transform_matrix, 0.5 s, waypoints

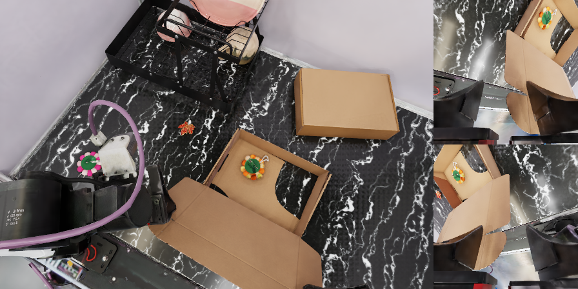R 140 -223 208, 52 8 -85, -48 -79 -37, 79. L 158 133 196, 50 -8 -86, 45 -83 33, 80. Camera 146 -20 750, 31 17 -94, 45 -89 -1
right matrix: 0.703 -0.484 0.521 0.140 -0.605 -0.792 0.081 -0.223 0.374 -0.372 -0.849 0.208; gripper: 0.079
left matrix: 0.738 0.453 0.500 0.158 0.558 -0.826 -0.075 0.133 0.379 0.335 -0.863 0.196; gripper: 0.080

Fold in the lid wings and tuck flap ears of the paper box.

right matrix: 0.678 -0.502 0.537 0.147 -0.625 -0.779 0.061 -0.210 0.387 -0.377 -0.841 0.207; gripper: 0.080
left matrix: 0.715 0.458 0.528 0.165 0.589 -0.802 -0.101 0.113 0.377 0.384 -0.843 0.207
